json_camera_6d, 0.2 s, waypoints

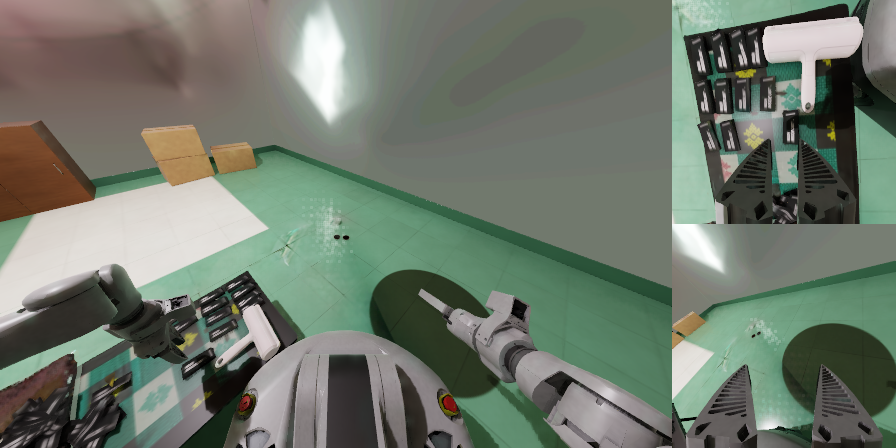R 307 234 545, 2 4 100, 86 51 -3, 119. L -462 376 560, -6 77 64, 62 53 -58, 47. Base. Camera 733, 0 -81 -59
{"right": {"position": [0.307, 0.234, 0.545], "rotation": [0.506, -0.862, 0.027, 0.862, 0.505, -0.033], "gripper": 0.119}, "left": {"position": [-0.462, 0.376, 0.560], "rotation": [0.785, -0.359, 0.505, 0.616, 0.530, -0.583], "gripper": 0.047}, "base": [0.000, 0.000, 0.000]}

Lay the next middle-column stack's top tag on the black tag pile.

{"done": true}
